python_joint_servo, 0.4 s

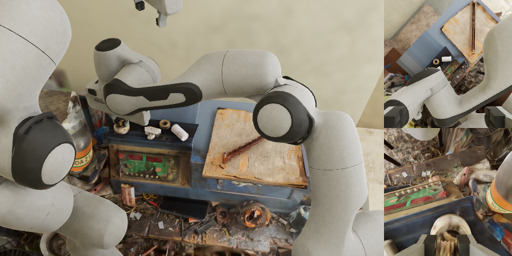R joints 27 38 45 -81 -28 110 -45, 354 306 319, 1 3 -100, 27 96 3, 19. L joints -16 -24 -5 -89 -2 64 70, 313 168 717, 0 0 -100, -73 -68 0, 78. Camera -385 -14 1090, 69 9 -72, 13 -99 0
right.servo_j([0.472, 0.671, 0.791, -1.414, -0.486, 1.918, -0.777])
right.gripper.move(0.019)
left.servo_j([-0.281, -0.425, -0.091, -1.546, -0.039, 1.120, 1.226])
left.gripper.move(0.078)

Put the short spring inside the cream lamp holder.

right.servo_j([0.472, 0.677, 0.788, -1.419, -0.493, 1.944, -0.772])
right.gripper.move(0.016)
